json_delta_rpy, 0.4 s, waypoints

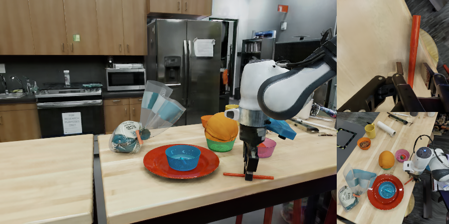R 312 73 12, 1 0 -100, -68 74 -1, 33. Camera -63 645 373, 79 -57 -24, -59 -81 -1

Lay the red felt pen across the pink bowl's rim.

{"arm": {"position": {"x": -0.3, "y": -0.1, "z": 0.2}, "rotation": {"roll": -0.1, "pitch": 0.2, "yaw": -0.3}, "grip": 0.00}}
